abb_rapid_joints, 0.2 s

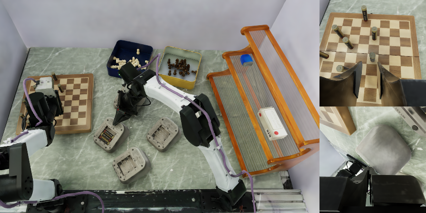R joints 42 135 115 -52 -34 50, 292 115 81, -18 58 -79, -10 -81 -57, 0. L joints 8 79 27 29 -1 2, 374 361 92, 91 14 -40, 14 -99 -2, 29. Camera -171 -6 968, 51 -5 -86, -2 -100 5
T_ROB_R: MoveAbsJ [41.7,134.9,115.1,-52.2,-33.6,49.9], vmax, fine, tool0;
T_ROB_R: g_MoveTo 0.0;
T_ROB_L: MoveAbsJ [7.8,79.2,27.0,28.8,-0.6,2.1], vmax, fine, tool0;
T_ROB_L: g_MoveTo 29.1;

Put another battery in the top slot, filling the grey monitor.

T_ROB_R: MoveAbsJ [41.4,136.5,114.1,-53.3,-29.9,49.0], vmax, fine, tool0;
T_ROB_L: MoveAbsJ [7.1,79.2,27.0,31.8,0.1,1.2], vmax, fine, tool0;
T_ROB_L: g_MoveTo 30.0;
